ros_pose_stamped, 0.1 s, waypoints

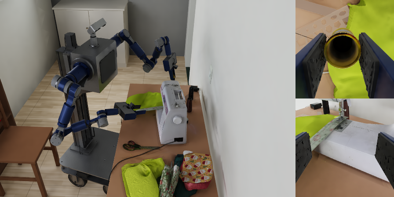R 351 -66 182, 59 75 -29, 79 -62 1, 62. L 455 348 233, 22 -2 -98, -8 -100 0, 30. Camera 907 -1476 1309, -28 78 -56, 94 34 0
right_pose: {position: {x: 0.3511, y: -0.0664, z: 0.1822}, orientation: {x: -0.721, y: -0.353, z: -0.537, w: 0.259}}
right_gripper: {position: 0.0617}
left_pose: {position: {x: 0.4554, y: 0.3481, z: 0.2329}, orientation: {x: 0.993, y: -0.042, z: 0.111, w: 0.003}}
left_gripper: {position: 0.0296}

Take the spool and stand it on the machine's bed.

right_pose: {position: {x: 0.3516, y: -0.0665, z: 0.1821}, orientation: {x: -0.723, y: -0.351, z: -0.535, w: 0.260}}
right_gripper: {position: 0.0622}
left_pose: {position: {x: 0.4374, y: 0.3389, z: 0.2316}, orientation: {x: 0.993, y: -0.026, z: 0.112, w: 0.001}}
left_gripper: {position: 0.0106}
